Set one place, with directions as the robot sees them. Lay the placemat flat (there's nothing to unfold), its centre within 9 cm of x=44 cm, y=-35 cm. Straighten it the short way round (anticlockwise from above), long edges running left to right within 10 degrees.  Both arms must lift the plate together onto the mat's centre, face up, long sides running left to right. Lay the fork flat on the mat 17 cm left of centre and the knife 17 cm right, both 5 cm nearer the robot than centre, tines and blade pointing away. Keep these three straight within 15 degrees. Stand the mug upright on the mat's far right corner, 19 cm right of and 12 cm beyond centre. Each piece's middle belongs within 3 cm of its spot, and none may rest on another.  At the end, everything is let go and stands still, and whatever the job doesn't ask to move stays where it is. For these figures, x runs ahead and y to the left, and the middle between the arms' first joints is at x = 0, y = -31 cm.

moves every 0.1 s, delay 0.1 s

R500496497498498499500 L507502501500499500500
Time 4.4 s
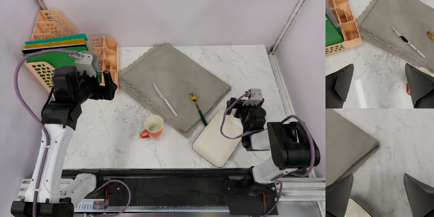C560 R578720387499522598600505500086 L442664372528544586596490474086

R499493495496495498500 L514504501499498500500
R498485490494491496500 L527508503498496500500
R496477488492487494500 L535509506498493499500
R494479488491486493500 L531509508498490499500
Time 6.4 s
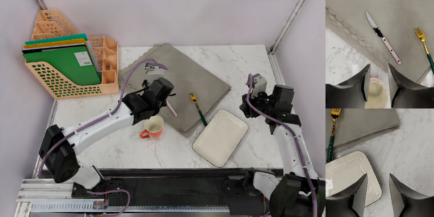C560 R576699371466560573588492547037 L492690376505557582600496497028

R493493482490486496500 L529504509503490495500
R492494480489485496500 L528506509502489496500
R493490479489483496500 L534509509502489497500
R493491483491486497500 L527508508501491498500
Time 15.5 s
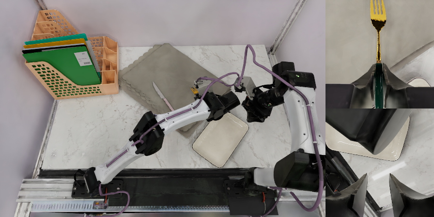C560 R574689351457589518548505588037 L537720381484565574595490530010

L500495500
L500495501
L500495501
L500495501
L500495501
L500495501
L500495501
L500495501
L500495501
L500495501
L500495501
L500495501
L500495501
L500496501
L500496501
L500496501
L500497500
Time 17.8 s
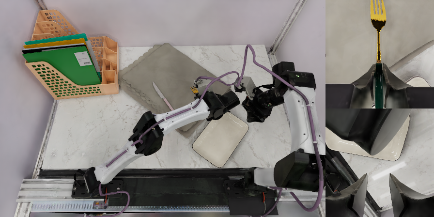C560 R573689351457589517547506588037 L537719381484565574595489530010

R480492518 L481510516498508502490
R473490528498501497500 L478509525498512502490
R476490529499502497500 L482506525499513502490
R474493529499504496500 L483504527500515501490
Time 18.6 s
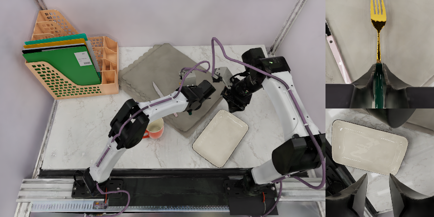C560 R554687361460591511542507591037 L519722393493569572599495514010

R473499522502506498500 L485500524501519502490
R463499524503505498500 L479503524500521503490
R470499523503504499500 L485500522501517502490
R470501521503505499500 L485499524502517501490
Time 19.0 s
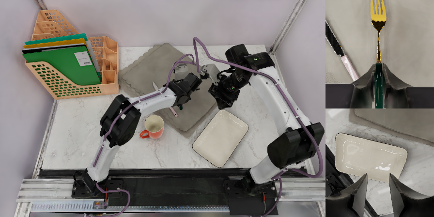C560 R544688364461592510542507590037 L510722400500570572600497503010

R469502520503506499500 L486500524502520501490
R460502520504505500500 L481503525502522502490
R467501518504504500500 L485502521502518502490
R468503517504505500500 L484501524503518502490
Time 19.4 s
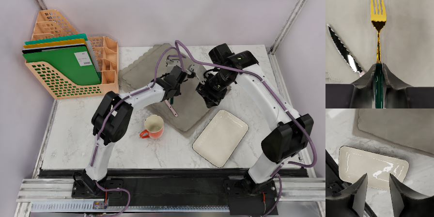C560 R534690366462592510542508590037 L501722407508570571600499490010

R466503517505506501500 L486500523503520501490
R458505516505505501500 L482501526502523501490
R465504514505504501500 L485501521502518501490
R465505514505505502500 L483500524503519501490
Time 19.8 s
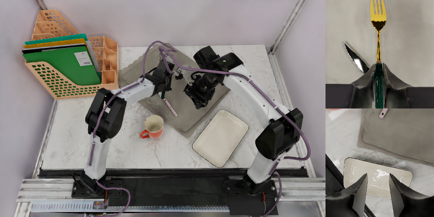C560 R523692366463592510543507590037 L492722415516571569598500478010

R464504513505506502500 L486500523503520501490
R457506512505505503500 L484500526503523501490
R464505512505504502500 L488500523503519501490
R463507510505505503500 L486500528504519501490
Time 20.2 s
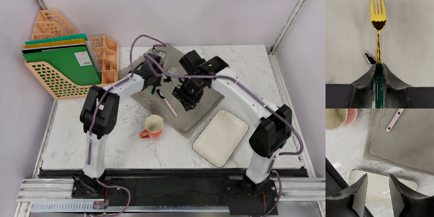C560 R513696365463592511543507590037 L483722421523571567594501466010

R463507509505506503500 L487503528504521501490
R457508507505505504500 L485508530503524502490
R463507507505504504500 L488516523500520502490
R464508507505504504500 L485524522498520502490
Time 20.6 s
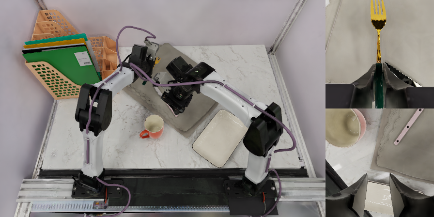C560 R503700363462592511544507590037 L475716430531567568589504455010

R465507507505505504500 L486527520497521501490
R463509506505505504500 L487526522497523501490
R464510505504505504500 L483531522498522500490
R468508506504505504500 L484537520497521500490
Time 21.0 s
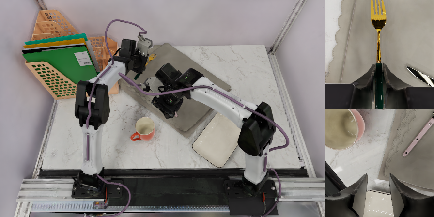C560 R494703360461591512544507589037 L467718438538567563583505444010

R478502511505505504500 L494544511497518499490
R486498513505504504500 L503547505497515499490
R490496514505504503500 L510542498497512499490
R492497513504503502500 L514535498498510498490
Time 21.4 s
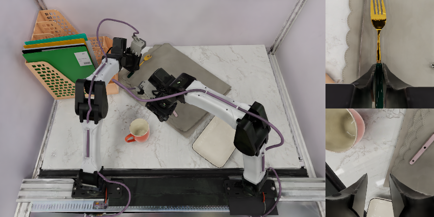C560 R490705359459590513545507589037 L461725441543569558578505437010

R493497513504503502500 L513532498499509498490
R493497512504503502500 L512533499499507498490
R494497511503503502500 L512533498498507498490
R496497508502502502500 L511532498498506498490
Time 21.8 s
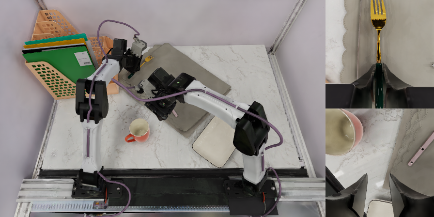C560 R489704361459590516547506588037 L462726441544568558576505436010

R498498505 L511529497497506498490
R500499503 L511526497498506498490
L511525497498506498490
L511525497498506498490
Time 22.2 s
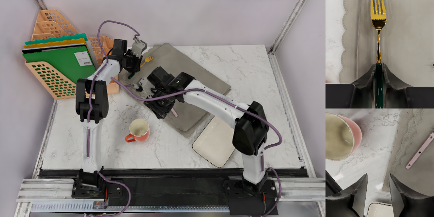C560 R488704362458589517547505588037 L462727441544568558576505435010

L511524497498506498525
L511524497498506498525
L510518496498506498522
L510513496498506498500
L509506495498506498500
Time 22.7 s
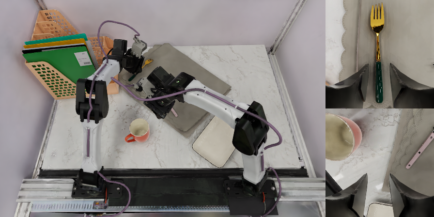C560 R488704362458589517547505588037 L462726441545568558576505435034

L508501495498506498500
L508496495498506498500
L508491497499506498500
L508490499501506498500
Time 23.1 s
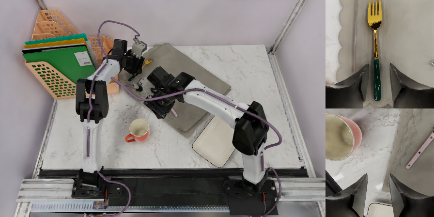C560 R488704362458589517547505588037 L462727440544570556576503435034

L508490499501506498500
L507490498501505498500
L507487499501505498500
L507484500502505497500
